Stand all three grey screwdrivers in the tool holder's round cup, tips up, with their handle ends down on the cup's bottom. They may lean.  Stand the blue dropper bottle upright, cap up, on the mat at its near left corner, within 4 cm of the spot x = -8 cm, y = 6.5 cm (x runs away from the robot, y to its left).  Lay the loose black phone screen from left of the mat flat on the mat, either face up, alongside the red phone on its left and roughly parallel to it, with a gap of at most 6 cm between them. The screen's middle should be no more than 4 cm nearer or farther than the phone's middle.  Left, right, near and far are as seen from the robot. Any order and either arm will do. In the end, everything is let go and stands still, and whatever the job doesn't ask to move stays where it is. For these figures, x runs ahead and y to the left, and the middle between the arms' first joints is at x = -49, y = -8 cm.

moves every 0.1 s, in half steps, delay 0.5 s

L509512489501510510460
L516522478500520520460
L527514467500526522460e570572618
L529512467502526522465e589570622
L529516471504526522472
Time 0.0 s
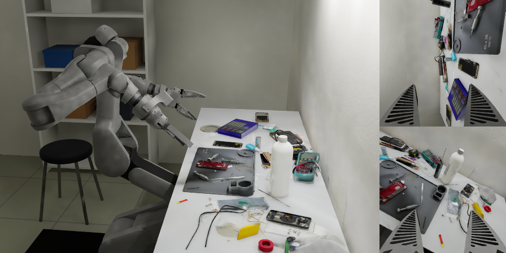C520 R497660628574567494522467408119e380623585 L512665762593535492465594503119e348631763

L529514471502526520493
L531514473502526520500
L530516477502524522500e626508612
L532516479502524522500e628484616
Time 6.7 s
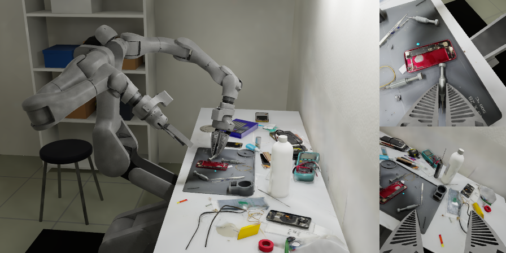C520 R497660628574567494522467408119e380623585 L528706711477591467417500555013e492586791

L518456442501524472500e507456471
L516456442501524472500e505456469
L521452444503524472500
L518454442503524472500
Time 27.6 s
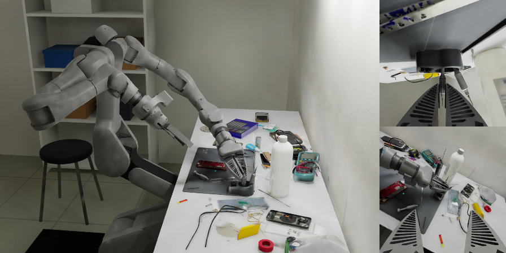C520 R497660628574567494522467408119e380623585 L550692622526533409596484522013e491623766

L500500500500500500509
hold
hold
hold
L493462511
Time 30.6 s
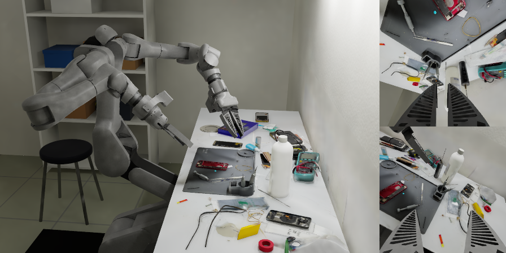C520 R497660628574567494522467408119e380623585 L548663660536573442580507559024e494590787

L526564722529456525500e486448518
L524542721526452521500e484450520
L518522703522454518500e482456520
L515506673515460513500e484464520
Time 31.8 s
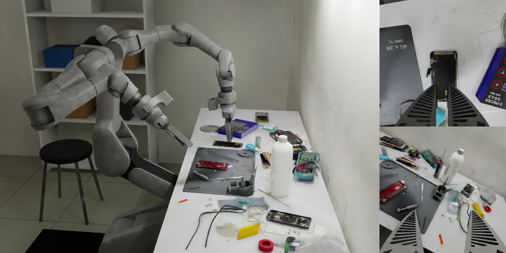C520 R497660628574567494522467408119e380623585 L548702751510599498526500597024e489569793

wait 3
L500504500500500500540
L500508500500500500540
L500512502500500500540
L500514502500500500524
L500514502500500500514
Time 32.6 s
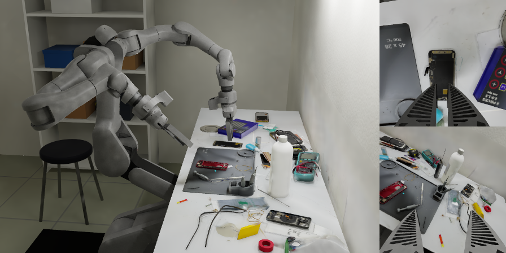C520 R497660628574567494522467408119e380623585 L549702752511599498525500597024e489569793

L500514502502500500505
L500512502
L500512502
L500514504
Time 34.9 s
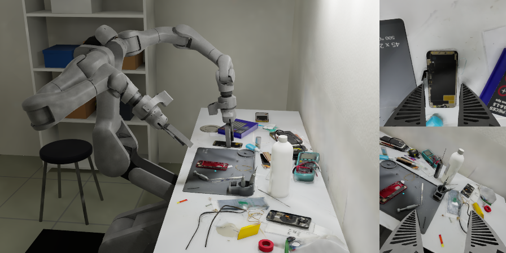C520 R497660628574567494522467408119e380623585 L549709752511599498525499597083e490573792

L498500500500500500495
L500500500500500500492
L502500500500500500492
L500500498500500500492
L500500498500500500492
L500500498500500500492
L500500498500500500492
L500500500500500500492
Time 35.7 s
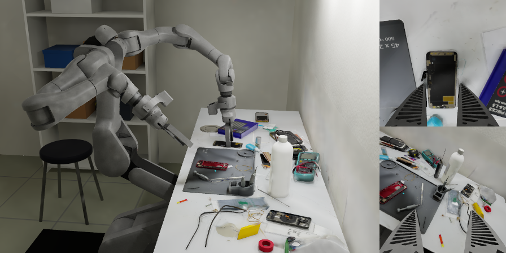C520 R497660628574567494522467408119e380623585 L548709752511599498524500597072e490573792

L500500500500500500495
L500500500500500500495
L500470500500500500506
L500440500
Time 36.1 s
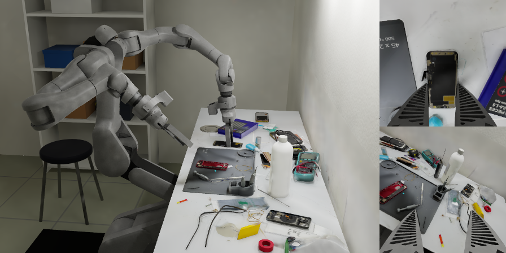C520 R497660628574567494522467408119e380623585 L548709752511599498525500597064e490573792

L487428469
L472430437
L481458452
L500484484
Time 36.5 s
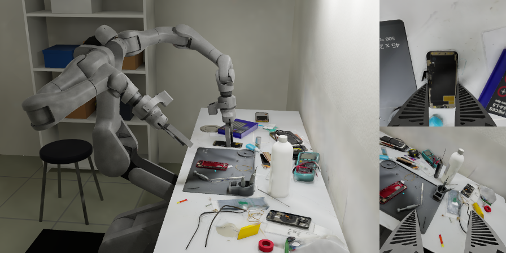C520 R497660628574567494522467408119e380623585 L548708752511599498525500597064e490572792

L504498500
hold
hold
hold
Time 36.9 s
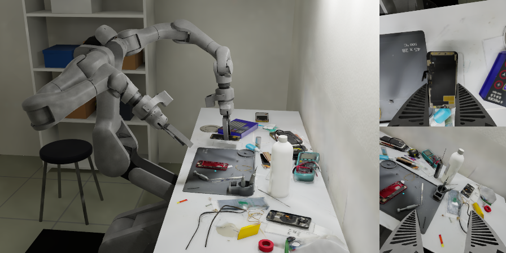C520 R497660628574567494522467408119e380623585 L544695744510599498524500597064e488566793

L498504478e505504493
L484516423500502496500e517512472
L454530362e529526449
L419538335498504502500e536536434
L401540353499504506500e532538435
L418530404501502506500e521530454
L458516458e510516477
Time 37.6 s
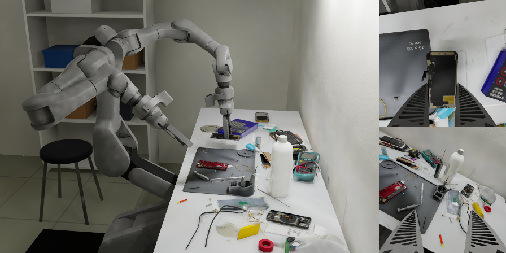C520 R497660628574567494522467408119e380623585 L544696738512599498524499597064e490566789

L485508487
L496502498
L496502498
L496502500
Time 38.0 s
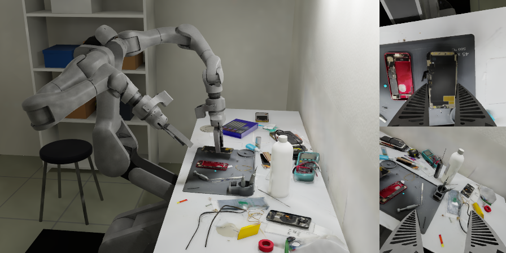C520 R497660628574567494522467408119e380623585 L531701713511599497525500597064e494570781

L496502500
hold
hold
hold
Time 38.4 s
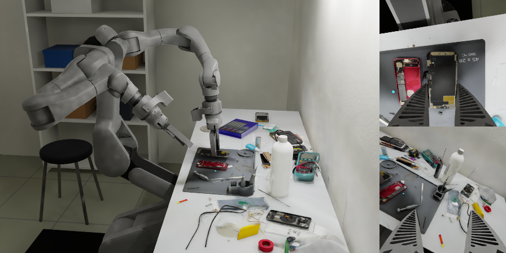C520 R497660628574567494522467408119e380623585 L528702710510599497526500597064e495572778

hold
L500508500
L500516500
L502518500
L504516502
L504512502e501494488
L506512501e501492488
L510504497
L508508497
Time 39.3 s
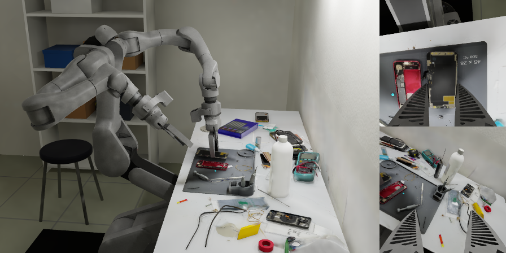C520 R497660628574567494522467408119e380623585 L527704710510600497526500597064e495573778

L506506499
L506504501
L506502501
L506502499
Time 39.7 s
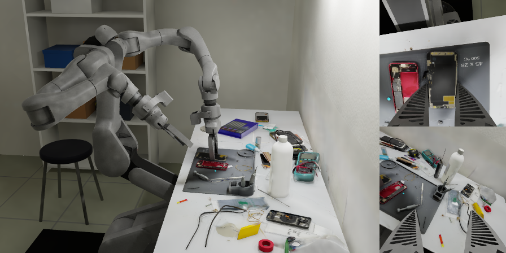C520 R497660628574567494522467408119e380623585 L527707710509600497526500597064e496573777

L506500499
L506500499
hold
hold
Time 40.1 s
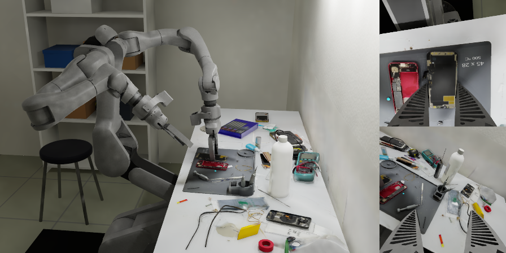C520 R497660628574567494522467408119e380623585 L527707710510600497526500597064e496573776

hold
hold
L500500500500500500515
L500500500500500500515
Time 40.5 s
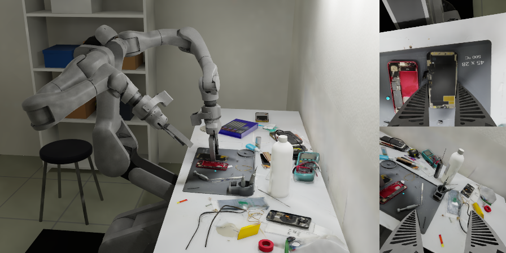C520 R497660628574567494522467408119e380623585 L527707710510599497526500597064e496573776

L500500500500500500510
hold
hold
hold
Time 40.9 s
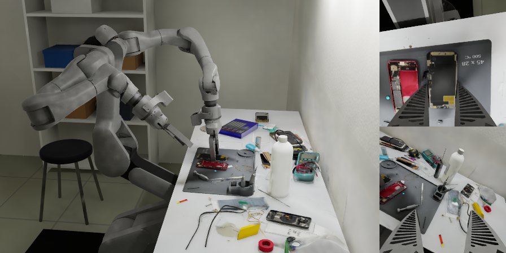C520 R497660628574567494522467408119e380623585 L528707710510599497526500597067e496573776

L500470500
L500440500
L504444502498486500500
L510466503496472502500
L512480503494466503500e493480507
L512480503494466503500e492476503
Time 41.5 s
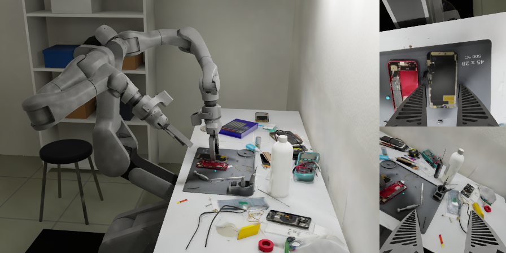C520 R497660628574567494522467408119e380623585 L528706710510599497526500597076e496572777

L514476503496466502500
L514478503496466502500
L513482505494466503500
L510480503494466503500
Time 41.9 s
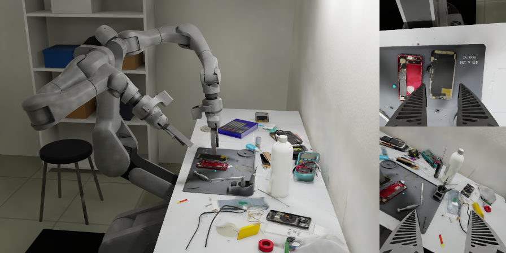C520 R497660628574567494522467408119e380623585 L529699710509600497511502599076e494568779

L506486503498478502500e496482498
L502494502500492502500e497482492
L502494498
L500496496
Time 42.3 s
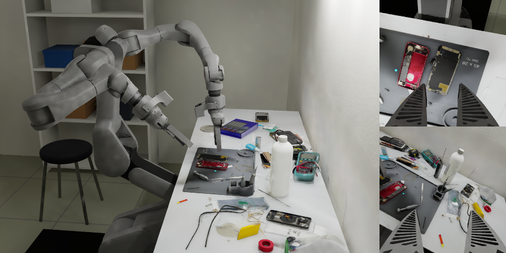C520 R497660628574567494522467408119e380623585 L531696711508600496488505599076e493566779

L496498498
L496498498
hold
L506498495498496500500e500500502
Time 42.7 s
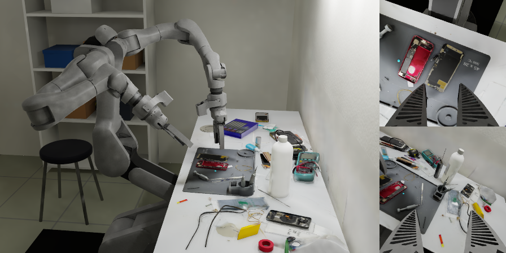C520 R497660628574567494522467408119e380623585 L533694712508600496478506597076e493564780

L529498487494482501500e502504498
L564494478488460499500e505510489
L594494475484442498500e508516483
L619492480482428498500e512520477
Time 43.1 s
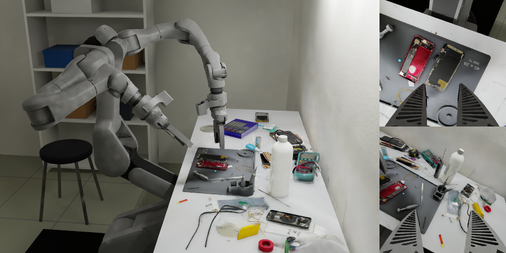C520 R497660628574567494522467408119e380623585 L532694711508600496478506597076e493564779

L634492495480416500500e513526471
L640496512480406502500e515530466
L634502535480402506500e514534462
L614510553483400510500e512534463
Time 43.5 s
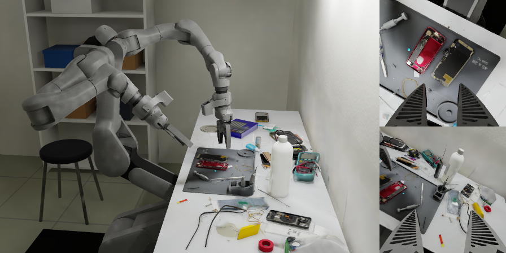C520 R497660628574567494522467408119e380623585 L541693708509599491460511591076e493565778

L589518567485400512500e510536463
L556528573488406517500e509534465
L525534574490414519500e507534467
L500536562490426521500e505530473
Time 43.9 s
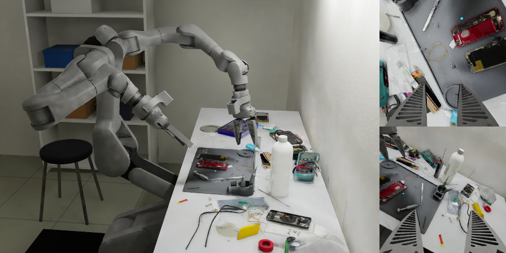C520 R497660628574567494522467408119e380623585 L570690709516597483412522542076e496570772

L483534548492440521500e504526478
L481526534496456517500e502520482
L482518518497474510500e501512488
L489510507498490504500e500504496
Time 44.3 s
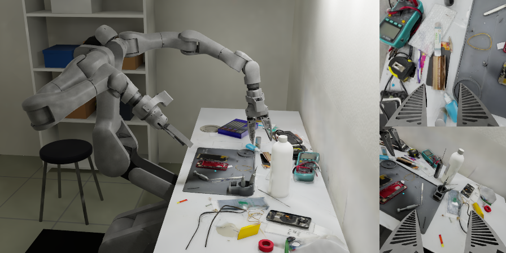C520 R497660628574567494522467408119e380623585 L583694722517597484404513476076e498576766

L498502504
hold
hold
hold
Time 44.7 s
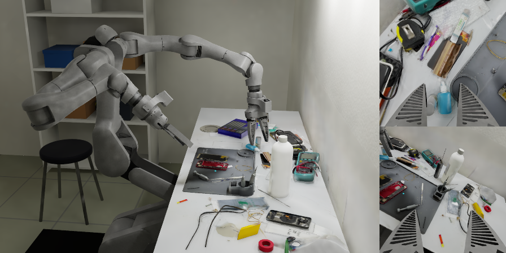C520 R497660628574567494522467408119e380623585 L581698729511598484415501447076e498580762

L500510504500496502495
L501516506500494500495
L496520504500496500492
L494518503500498502492
L496514502500500502492
L498514498500500500492
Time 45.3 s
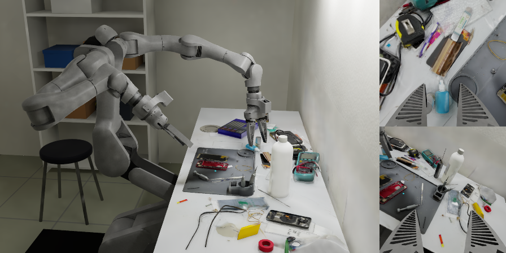C520 R497660628574567494522467408119e380623585 L580699730511598484417500444075e498580762

L498514500500500500492
L498514500500500500492
L500512500500500500492
L500508498500500500492
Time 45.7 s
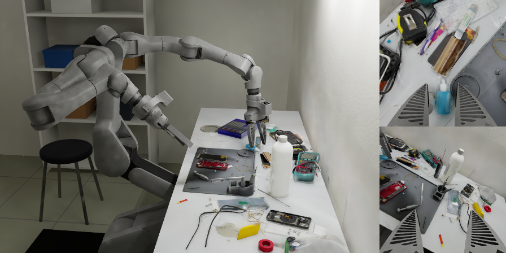C520 R497660628574567494522467408119e380623585 L580702730511598484418500443063e499582761

L500504498500500500492
L500502498500500500492
L500500500500500500492
L500500500500500500492
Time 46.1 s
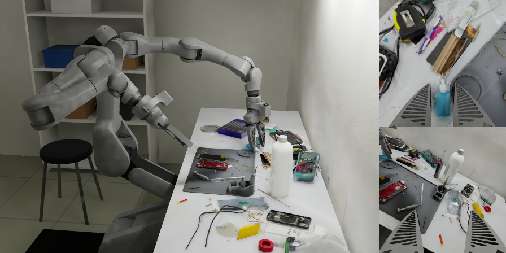C520 R497660628574567494522467408119e380623585 L580705731511598485418500443050e499583761

L500502500500500500492
L500502500500500500492
L500500500500500500494
hold
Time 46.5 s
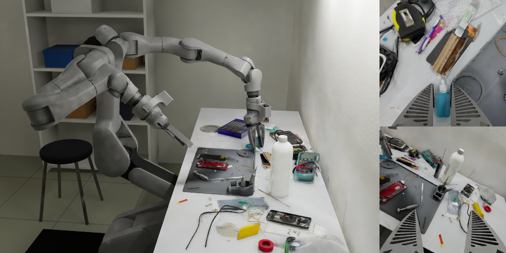C520 R497660628574567494522467408119e380623585 L580705730511598485418500443037e499584761

hold
hold
L500504500500500500495
L502508500500500500495
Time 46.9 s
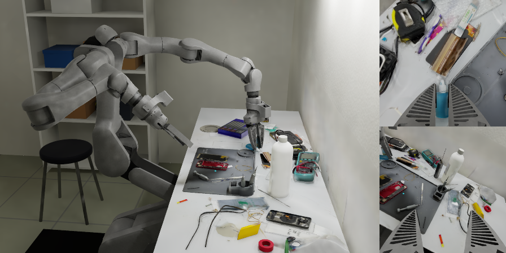C520 R497660628574567494522467408119e380623585 L580705730511598484418500443026e499584761

L502512500
L500510498
L498506500
hold
hold
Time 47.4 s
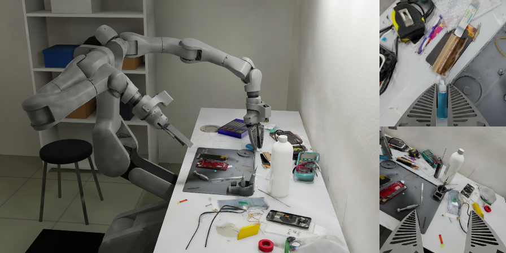C520 R497660628574567494522467408119e380623585 L580705730511598485418500442022e499584760

hold
L498502500500502500495
L498502500500500500495
L498500502500500500491
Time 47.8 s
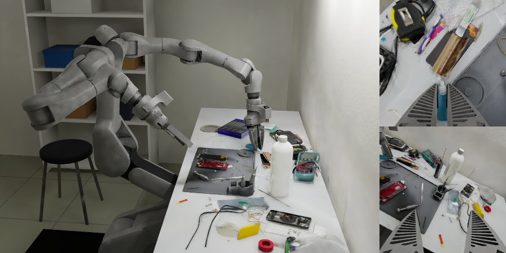C520 R497660628574567494522467408119e380623585 L580707730511598484418500443021e499585760

L498500502500500500492
L500500500500500500492
L500500500500500500495
L500500500500500500505
L493468495
L487436491
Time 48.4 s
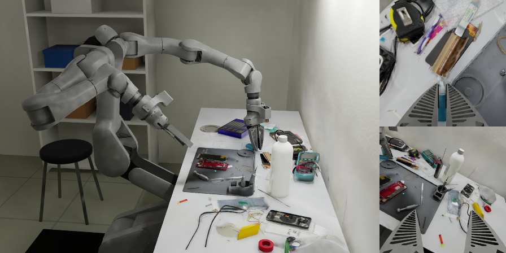C520 R497660628574567494522467408119e380623585 L580707730511598484418500443016e499585760

L485434493491494487500
L484452500481490476500
L470468517479486472500e443510695
L464478526479486472500
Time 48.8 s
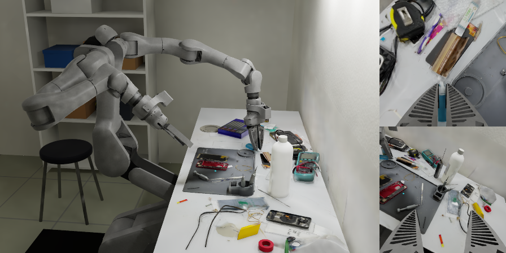C520 R497660628574567494522467408119e380623585 L580706730511598485418500443016e498584762

L466482519479488472500
L467480513477486472500
L467478509477486472500
L467478509477488472500
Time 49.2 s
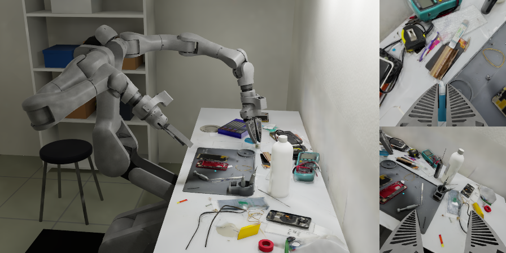C520 R497660628574567494522467408119e380623585 L577695727523595477420505440016e494579782

L469476507477488472500
L471474509477486472500
L481486508486492483500
L489502507496496496500
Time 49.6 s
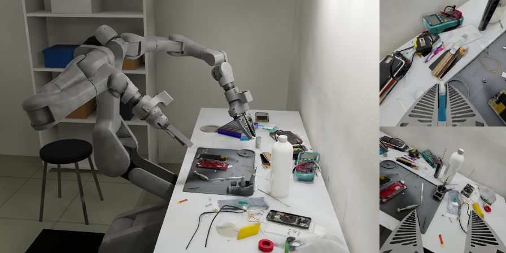C520 R497660628574567494522467408119e380623585 L572690729544583467428512432016e479584809

hold
hold
hold
hold
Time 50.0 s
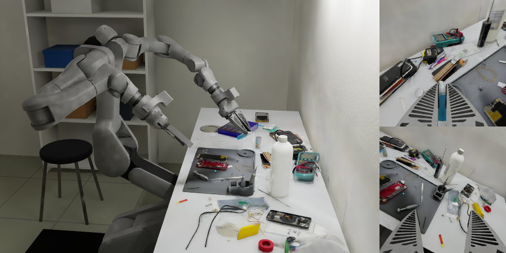C520 R497660628574567494522467408119e380623585 L566684729562567459436513424016e465588822

hold
hold
hold
L504500498500500498500e500502500
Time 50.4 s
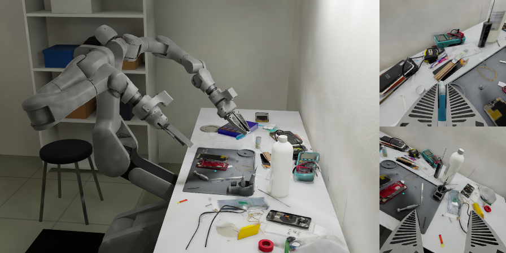C520 R497660628574567494522467408119e380623585 L566685730563567460437514424016e463589822

L512502497499500494500e502508498
L522502496497498490500e504518498
L534504495496496484500e504528496
L536510494494496480500e504540496
L531514489492496479500e501548494
L527516489490496477500e499556494
L517516486489496475500e495564492
L505516487487494475500e487572493
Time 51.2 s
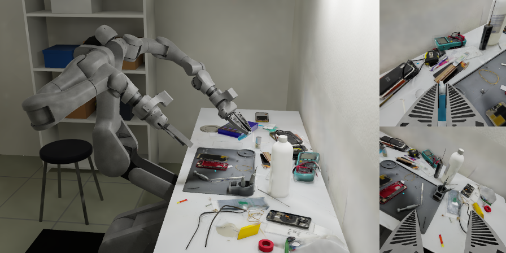C520 R497660628574567494522467408119e380623585 L570684729568561460439516423016e464592822

L486516485483494476500e479576494
L467520487481496476500e471580493
L449516491480498476500e461578494
L431514495478498476500e453578495
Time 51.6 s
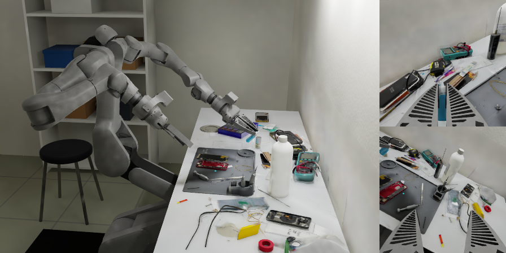C520 R497660628574567494522467408119e380623585 L577683727577548458444521420016e464601821

L414514501478496478500e443576496
L400512506478496482500e435570496
L386512509478498484500e430560499
L377512514479500486500e426552499
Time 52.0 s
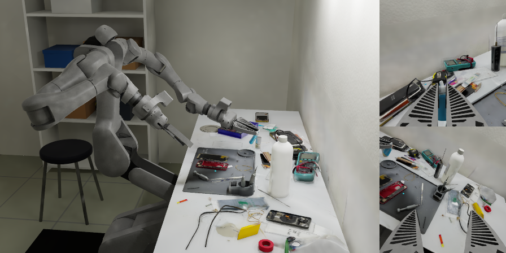C520 R497660628574567494522467408119e380623585 L575682724586525457451522416016e459615820

L375510517479500490500e422544502
L375508520481500492500e422536502
L377508520481502496500e426528501
L387506519484502498500e434520501
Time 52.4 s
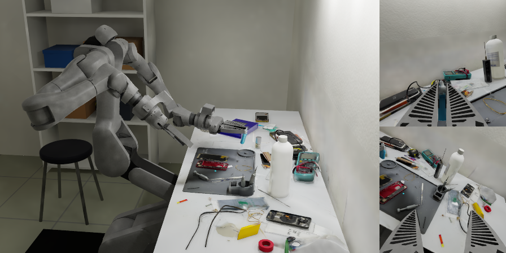C520 R497660628574567494522467408119e380623585 L560680724590503456457517411016e449628819

L401504516488502497500e442514500
L419504514490502499500e452510501
L439504510492500501500e464506500
L462504506e478504500
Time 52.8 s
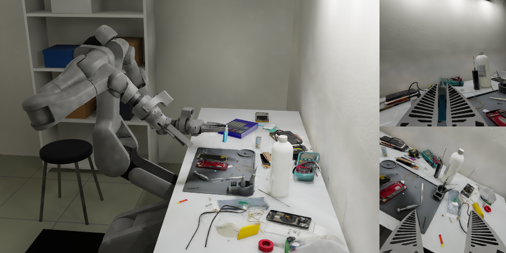C520 R497660628574567494522467408119e380623585 L537678728589488457458508410016e435636819

L484502502e492502499
L494500499
L498500496
L498500496
